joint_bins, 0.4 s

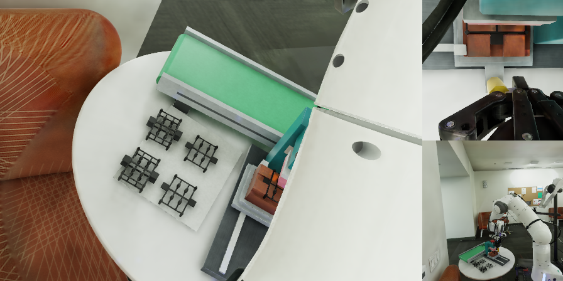R joints -16 39 -38 -119 58 139 31, 355 -442 55, 20 11 -97, 78 -62 8, 0. Camera 0 197 702, 52 -50 -69, -30 -86 40

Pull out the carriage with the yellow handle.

132 109 126 97 131 142 114 0
